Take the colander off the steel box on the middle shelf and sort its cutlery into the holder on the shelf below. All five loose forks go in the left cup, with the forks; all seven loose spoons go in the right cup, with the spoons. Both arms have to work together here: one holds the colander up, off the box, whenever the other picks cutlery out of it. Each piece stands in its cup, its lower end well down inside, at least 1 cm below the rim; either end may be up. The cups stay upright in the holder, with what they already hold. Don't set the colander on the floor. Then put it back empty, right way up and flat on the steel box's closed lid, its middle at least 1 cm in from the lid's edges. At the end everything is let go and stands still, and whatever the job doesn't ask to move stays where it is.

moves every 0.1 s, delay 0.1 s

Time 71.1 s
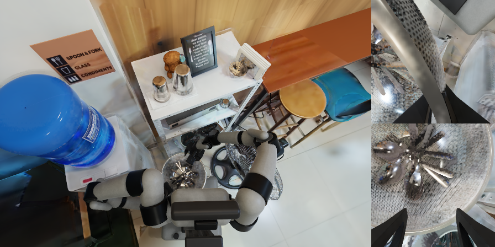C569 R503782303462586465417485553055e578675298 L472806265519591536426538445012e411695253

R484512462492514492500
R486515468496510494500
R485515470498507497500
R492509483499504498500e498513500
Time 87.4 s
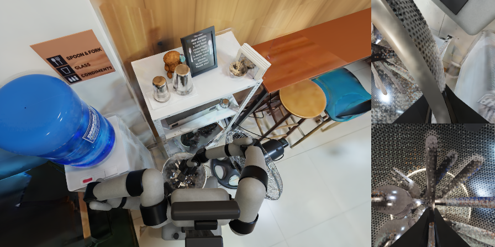C569 R496804281474587458415499552005e570696298 L472805265520591536426538445011e411695253

R501497500 L498502498
R501497499 L499501498
R500497500
hold
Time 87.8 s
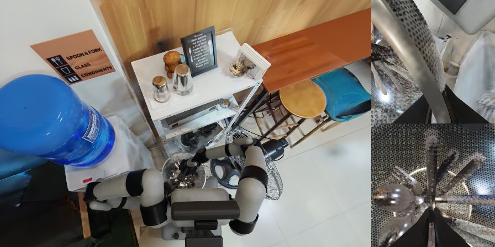C569 R496804281474587458415500552005e571696298 L472806265519591536426537445011e411695253

hold
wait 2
R501489502502501500495
R503478505504502501495
R508472513509505502495
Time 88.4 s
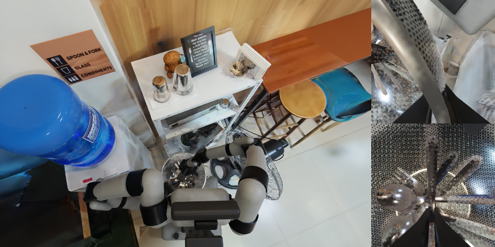C569 R496800281474587459415499552005e572693298 L472806265519591536426537445011e411695253

R513472520513508502495
R517472524517510502495
R518472528519511502495
R521472531522511502495
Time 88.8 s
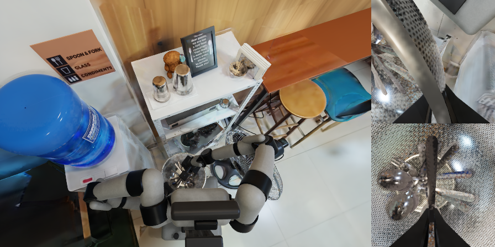C569 R500789288467592479422486561005e579681297 L472806265519591536425537445011e411695253

R522472535524511501495
R524473534525510500495
R524474534525510500495
R526477535525509498495
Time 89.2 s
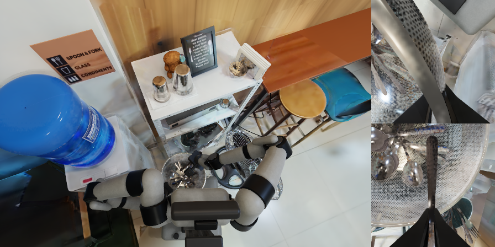C569 R509778301465592515433464564005e586671293 L472806265519591536425537445011e411695253

R527478535525508496495
R528480535525506493495e507501494
R529482534525505491495e504505497
R530489534523505489495
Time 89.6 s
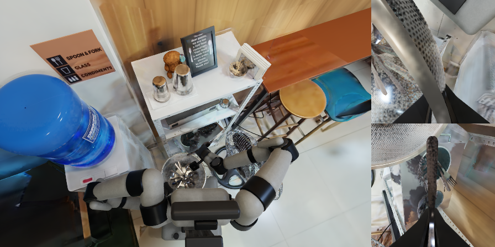C569 R521768317475582552436446555005e589668290 L472806265519591536426537445011e411695253

R529496531521503487495
R524501537521502485495
R521505539520502484495
R515518542518502485495
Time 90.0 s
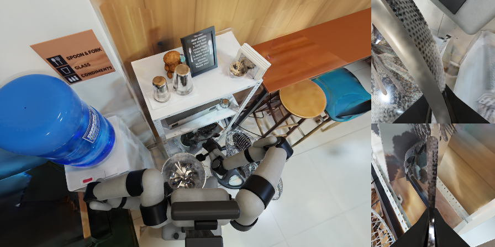C569 R535766333496565576428445543005e584673293 L472806265519591536426537445011e411695253

R511527546517503485495
R503536545512502487495
R493539544507499488495
R489537541498494487495
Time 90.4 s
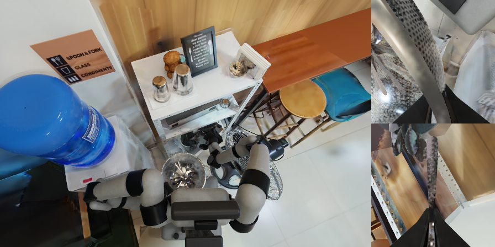C569 R542777353513546588419453536005e573686298 L472806265519591536426537445011e411695253

R486532539491490485495e475510506
R488522529487486485495e487495505
R495513523486486486495
R492510520487485488495
